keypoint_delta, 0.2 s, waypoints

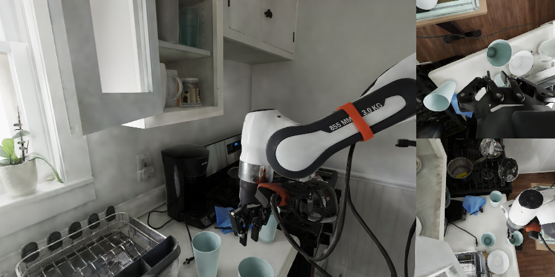R 104 389 475, -8 99 -7, -86 -11 -50, 37. Camera 566, 0 22 97, 100 2 0

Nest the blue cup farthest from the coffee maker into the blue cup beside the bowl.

R539511477493501510501497485
